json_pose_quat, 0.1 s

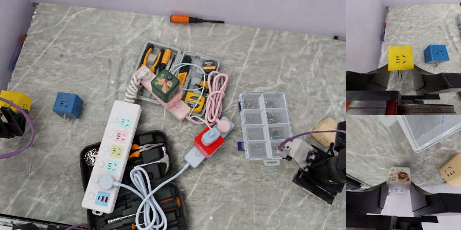R 259 -384 49, -1 -1 -100, 91 -42 -1, 58. L 330 475 76, 92 1 -39, 1 -100 -1, 60. Camera 157 -3 787, 30 5 -95, 15 -99 0
{"right": {"position": [0.259, -0.384, 0.049], "rotation": [0.001, -0.843, -0.538, 0.007], "gripper": 0.058}, "left": {"position": [0.330, 0.475, 0.076], "rotation": [0.007, -0.835, 0.001, -0.550], "gripper": 0.060}}

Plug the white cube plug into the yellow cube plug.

{"right": {"position": [0.262, -0.385, 0.078], "rotation": [-0.002, -0.844, -0.536, 0.004], "gripper": 0.044}, "left": {"position": [0.323, 0.471, 0.087], "rotation": [-0.005, -0.841, -0.002, -0.540], "gripper": 0.044}}
